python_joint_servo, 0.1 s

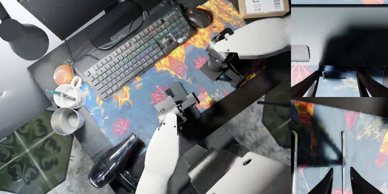R joints -39 -63 82 111 39 39 69, 325 -250 27, -25 -2 -97, -4 100 -1, 28. L joints 9 24 -54 -108 -63 46 86, 330 -31 15, 0 -12 -99, -99 16 -2, 59. Camera 387 44 904, 5 -5 -100, -67 -74 0
right.servo_j([-0.688, -1.097, 1.432, 1.936, 0.675, 0.678, 1.205])
right.gripper.move(0.028)
left.servo_j([0.164, 0.411, -0.948, -1.876, -1.099, 0.804, 1.508])
left.gripper.move(0.059)

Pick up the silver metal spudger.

right.servo_j([-0.681, -1.085, 1.435, 1.918, 0.688, 0.685, 1.190])
right.gripper.move(0.027)
left.gripper.move(0.061)
